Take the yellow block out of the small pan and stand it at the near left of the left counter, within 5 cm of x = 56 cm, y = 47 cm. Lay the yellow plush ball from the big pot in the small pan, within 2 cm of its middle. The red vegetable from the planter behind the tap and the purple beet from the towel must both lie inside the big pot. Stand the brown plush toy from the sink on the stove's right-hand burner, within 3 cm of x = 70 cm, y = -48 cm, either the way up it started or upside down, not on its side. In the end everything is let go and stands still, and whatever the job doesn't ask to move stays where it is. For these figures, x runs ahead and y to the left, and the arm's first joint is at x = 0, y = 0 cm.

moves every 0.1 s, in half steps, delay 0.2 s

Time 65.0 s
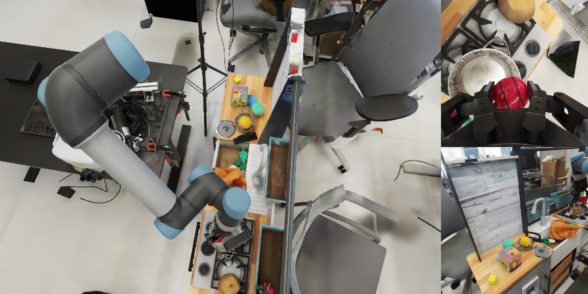C569 R498734251483594470416470454044

R499540492
R501540492
R505540495
R507540497
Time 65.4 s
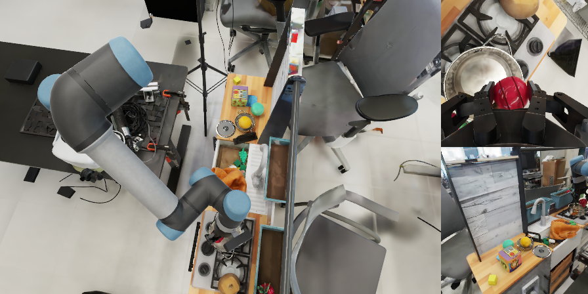C569 R498739251481594472416470454044

R509540498
R510540500
R512540500
R514540501
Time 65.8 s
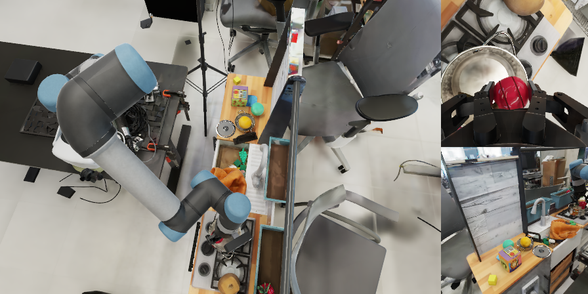C569 R498744251481594472416470454044

R516540503
R516538503
R516536503
R514530503
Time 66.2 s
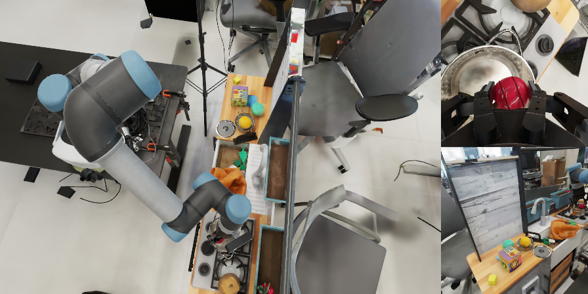C569 R499749251481594472416470455044

R512524502
R510518502
R508512501
R508508501500500500514
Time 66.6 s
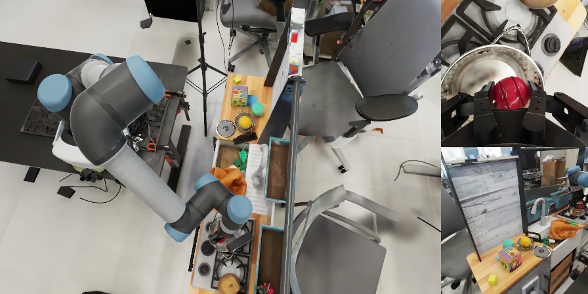C569 R500753251481594472416470455044

R506504501500500500512
R506502501500500500512
R506500501500498500512
R508492503500498500510
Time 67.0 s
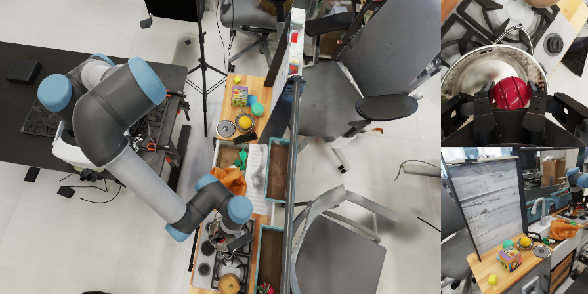C569 R501754251481594473416470455047

R509482506
R512458512
R517434517
R521416520
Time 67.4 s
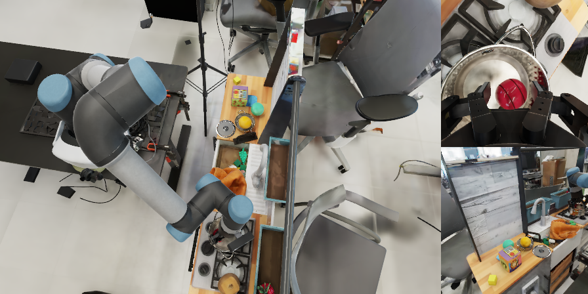C569 R501753252481594473416470454056

R522404522
R518412524500498498513
R514424525503494496513
R510440522503492496513
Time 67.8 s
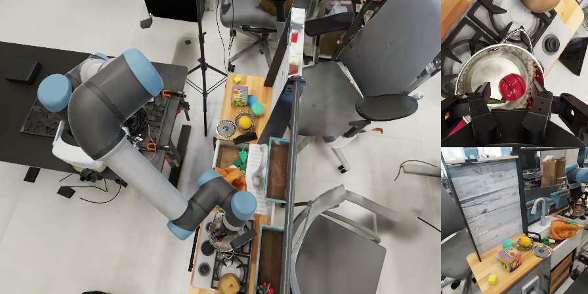C569 R503746254481594473417470454056

R507454520505492497512
R505468515505492497500
R502476513502494498500
R502482509
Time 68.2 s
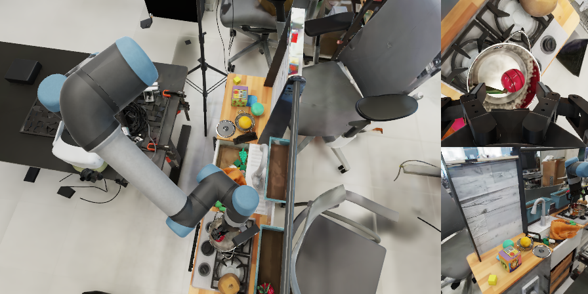C569 R504738257483595474418471451069

R501486506
R501488504
R500490502
R500490502
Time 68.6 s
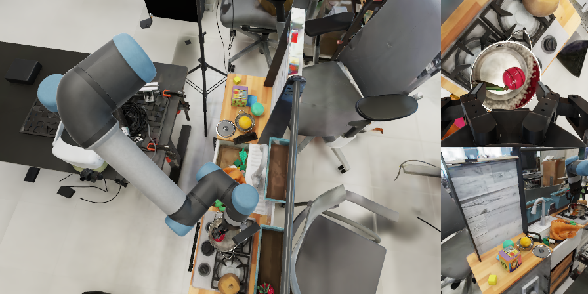C569 R505737257483595474418472449069

R500492500
R500492500
R500494500
hold
hold
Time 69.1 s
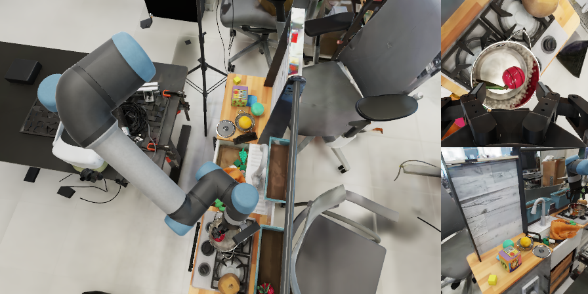C569 R505736258484595474418472449069

hold
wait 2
R512518547505494497500
R530550650516478491500
R538576751527462487500
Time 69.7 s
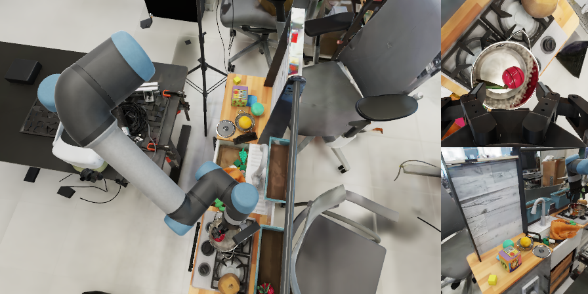C569 R505736258484595474419472449069

R531568729523466488500
R522562724523466488500
R511540652516476493500
R507524597509486496500
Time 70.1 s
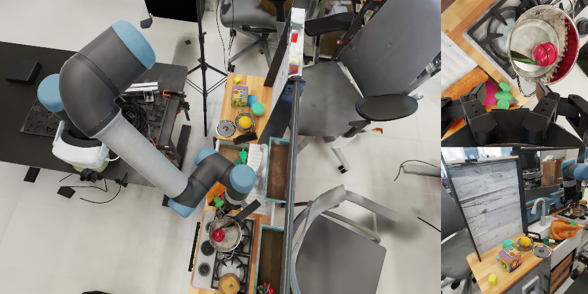C569 R508743280490598480424480438069

R502512553505492497500
R502506525
R502502511
R501500504
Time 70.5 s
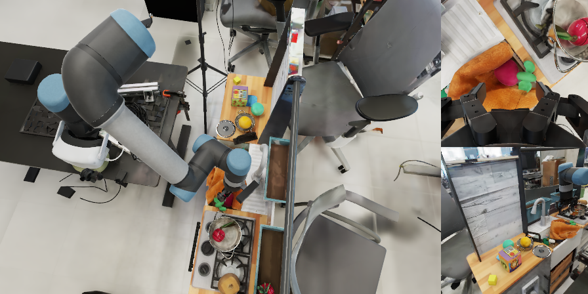C569 R509747294494599485428485432069

hold
hold
hold
hold
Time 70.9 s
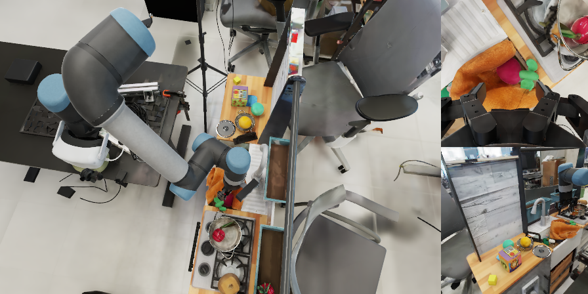C569 R509747296495599485429486431069

R498510498
R498520498
R496532497
R494542499
R492548499
R492550499500500500500
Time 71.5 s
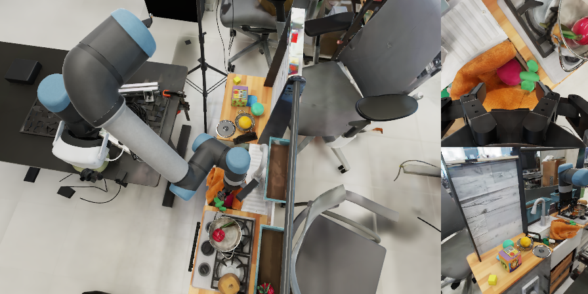C569 R510749295495599484429486431069

R492550499
R490552498
R490552498
R490552498498500500500
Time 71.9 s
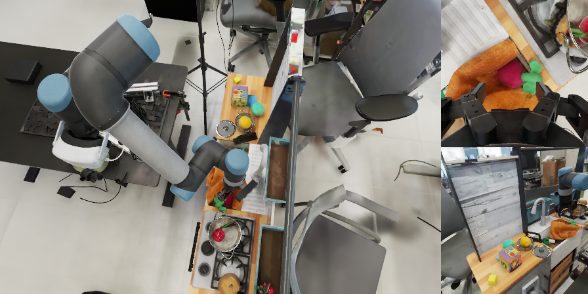C569 R510753295496599484429486431069

R491552496
R489552496
R489552496
R489552494
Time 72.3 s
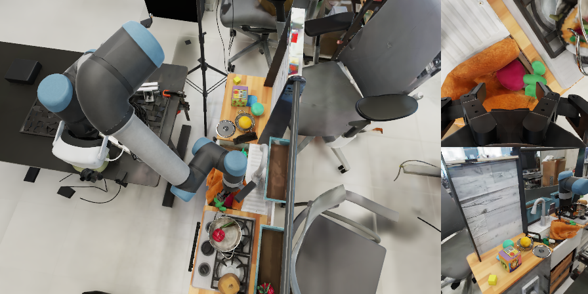C569 R509758295496599483429486431069

R489554494
R489554492
R491552492
R492552490
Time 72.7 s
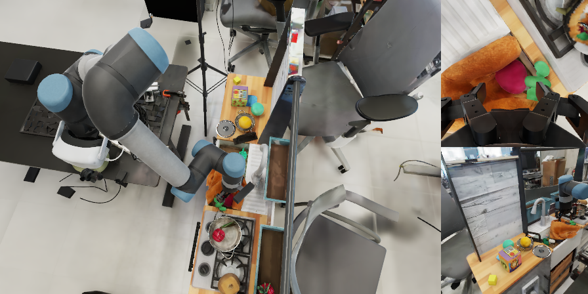C569 R508764295497599483429486431069

R492550490
R492550490
R492548490
R492546490
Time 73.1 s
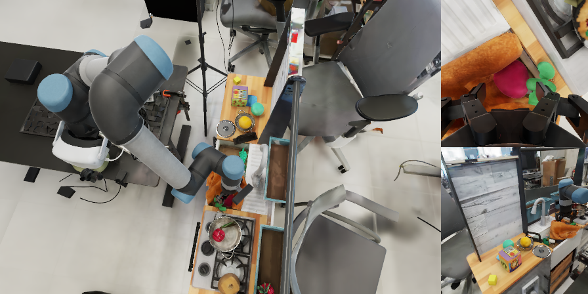C569 R508769295496599483429486431069

R494540491
R493536493
R495528493
R495522495
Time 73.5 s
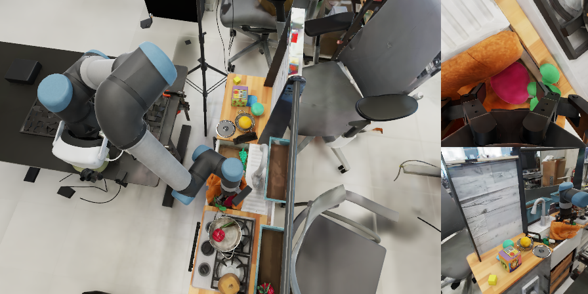C569 R507774294496599483429486431069

R495518495
R495514495
R495512495500502500460
R495510495500502500460
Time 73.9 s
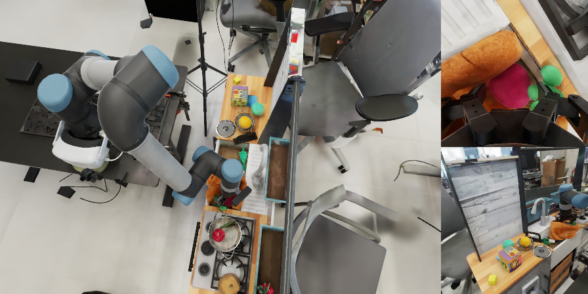C569 R507775294496598483429486431069

R495510495500502500460
R494508497
R496506497502500500460
R498504500502500500460
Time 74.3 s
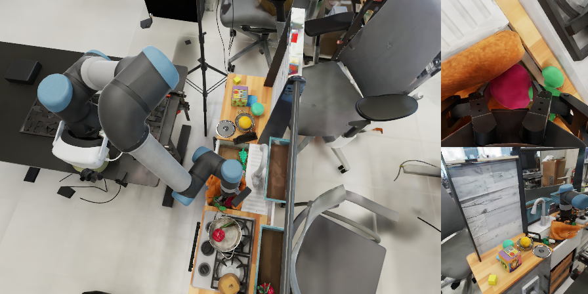C569 R507776294497598483429486431042

R496494499502500500460
R496482499500500500460
R492456499
R489432496
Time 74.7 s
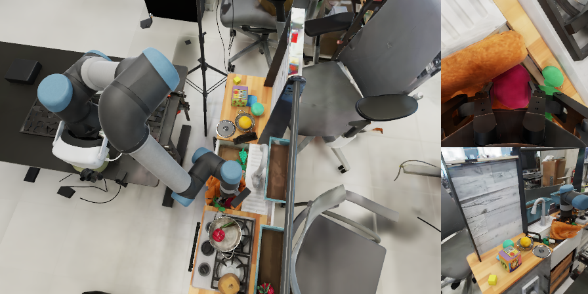C569 R507777293496599484429486431043

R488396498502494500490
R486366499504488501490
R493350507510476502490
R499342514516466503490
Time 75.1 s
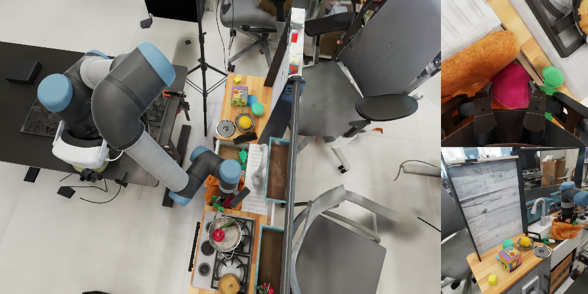C569 R505769293496599484429486431043

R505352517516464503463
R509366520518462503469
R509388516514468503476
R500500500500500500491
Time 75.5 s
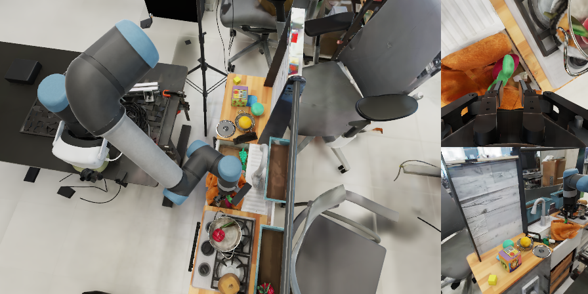C569 R505752294496599490439490421009

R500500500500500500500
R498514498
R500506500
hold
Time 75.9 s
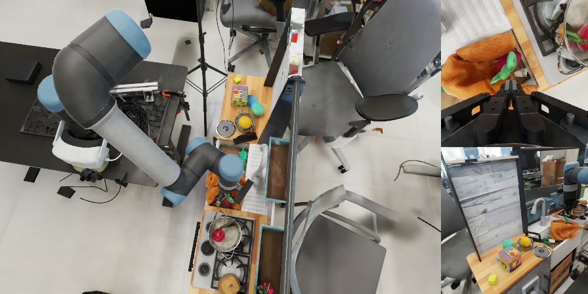C569 R505748295496600492443491419001

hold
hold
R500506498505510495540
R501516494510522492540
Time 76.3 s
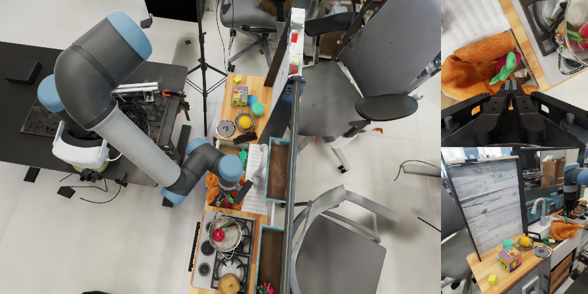C569 R505749295496600492442491419001

R502526490515534486540
R503534486519540485540
R503538484521544484532
R503538484521546484517
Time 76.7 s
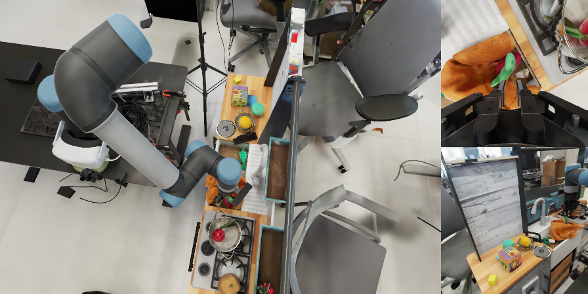C569 R505750294499600495436495423022

R503538484522546482506
R503538484522546482506
R503540486519542483500
R504540489517538485500
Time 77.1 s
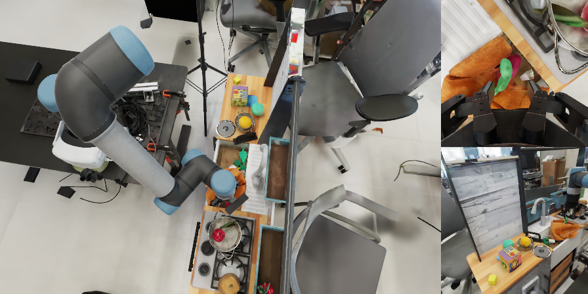C569 R505756292507600504421508439047

R505542493512526490500
R505542497509516494500
R504532501505508497500
R504532501
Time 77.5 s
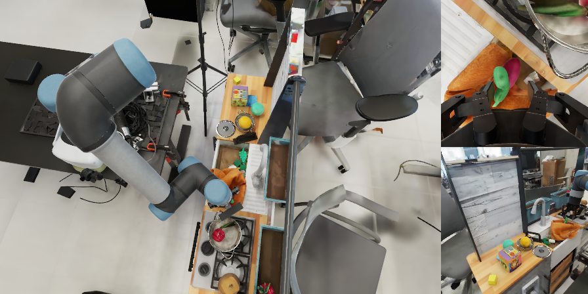C569 R506760290513599510414516452047

R506530501
R506526501
R506526501
R508524503
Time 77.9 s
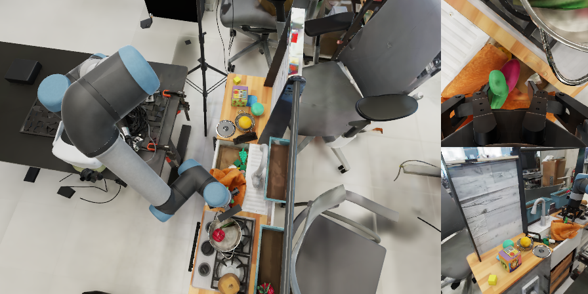C569 R506765291514599510413517453047

R508524503
R508520503
R507518505
R507516505
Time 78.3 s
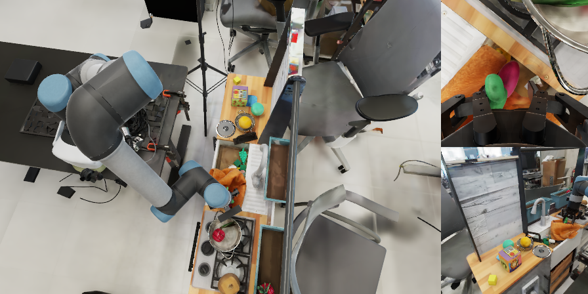C569 R506768290514599510413517453047

R507516505
R507516505
R507514505
R507510505
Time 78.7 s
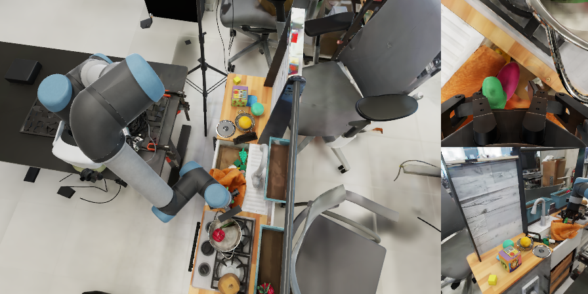C569 R506770291514599510413517453047

R507510505
R507508505
R507508505
R507508505
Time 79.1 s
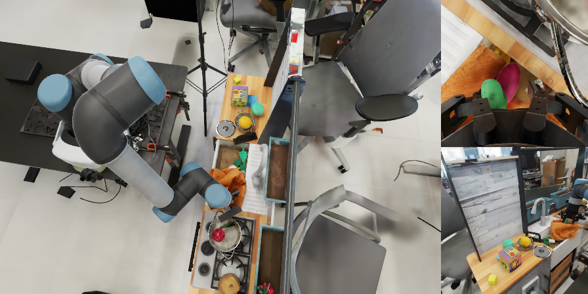C569 R507771291514599510413517453047

R507508505
R505508505
R505508505
R506506503
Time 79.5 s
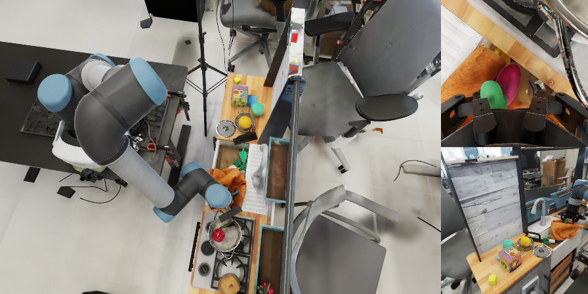C569 R507772291514599510413517453047

R506504503
R508504503
R507506505
R507506505
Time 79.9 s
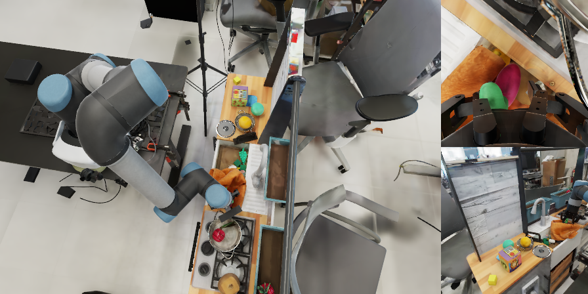C569 R507773291514599510413517453047

R505506505
R505504505
R505504505
R505502505
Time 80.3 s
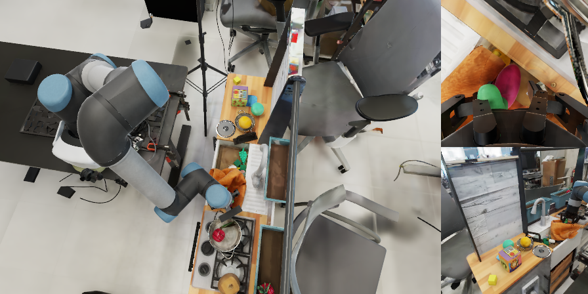C569 R507774291514599510413517453047

R505502505
R506502503
R506500503
R506500503
R504500503
hold
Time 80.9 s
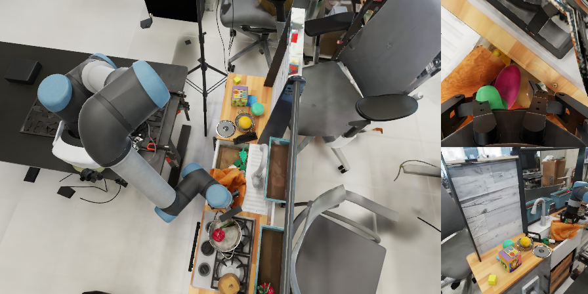C569 R507775291514599510413517453047

hold
hold
hold
hold
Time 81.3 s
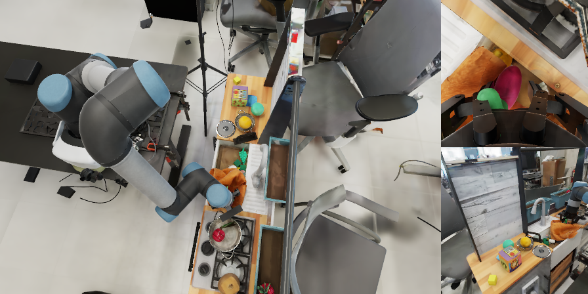C569 R508775292514598510413517453047

R500500500
R502502500
R502504500
R502504500500502500460
R502502500500502500460
R500502500500500500460
hold
R500500500500500500467
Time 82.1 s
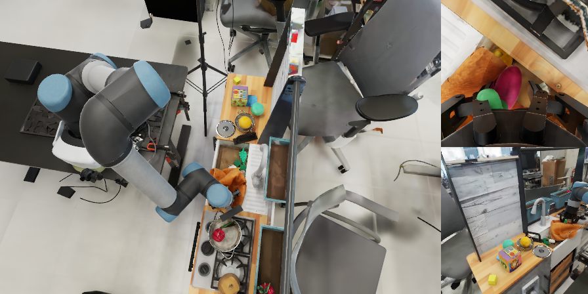C569 R508775292514598510413517453033

R500500500500500500474
R500500500500500500474
R500500500500500500474
hold
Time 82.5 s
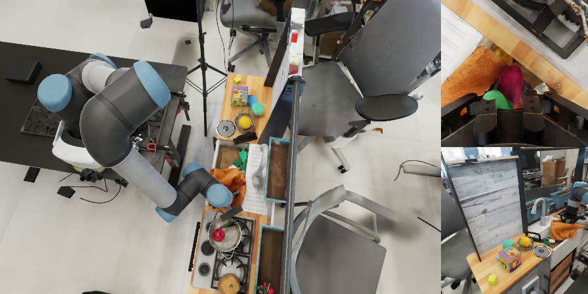C569 R508775292514598510413517453026

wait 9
R502490502
R502480502
R503450505
R505422505
R507384495499490496490
R507352483496482491490
R506338465493468484490
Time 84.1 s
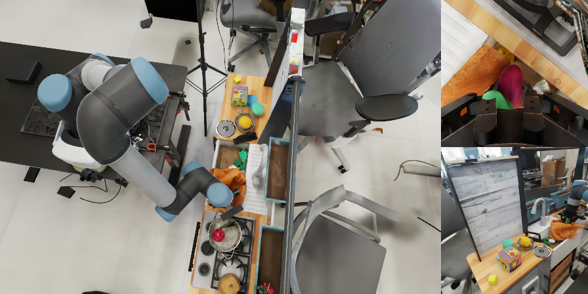C569 R508769292514598510413517453026

R503332448489458480490
R500346443488454477490
R498360443487456479490
R497386451489462482490
